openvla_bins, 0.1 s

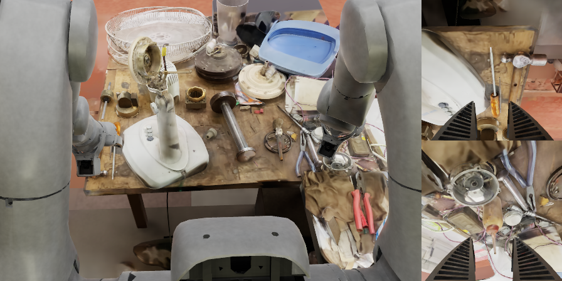R 363 -32 999, 33 8 94, -85 -40 33, 59. L -284 10 993, -3 13 99, -100 2 -4, 49. Camera 868, 1 -65 -76

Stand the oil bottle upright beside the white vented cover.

129 131 138 128 127 128 128 129 128 128 128 128 128 106
